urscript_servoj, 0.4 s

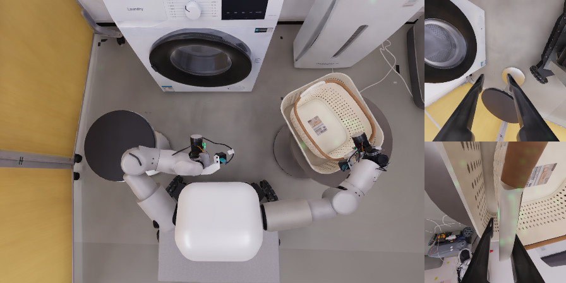R joints -52 -85 47 48 -84 21 -75, 220 -508 615, 28 -9 -96, 86 47 21, 17. L joints -115 38 -108 -46 -80 20 68, 224 67 637, 45 -8 -89, -89 -6 -45, 40. Camera 138 -8 1503, 13 4 -99, 0 -100 -4
servoj([-0.9078, -1.4810, 0.8121, 0.8446, -1.4612, 0.3695, -1.3162]) # right
rq_move(148) # right
servoj([-2.0051, 0.6625, -1.8811, -0.7981, -1.3900, 0.3456, 1.1794]) # left
rq_move(7) # left

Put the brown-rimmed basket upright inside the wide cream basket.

servoj([-0.9304, -1.5064, 0.8121, 0.8186, -1.4765, 0.3812, -1.3511]) # right
rq_move(3) # right
rq_move(1) # left
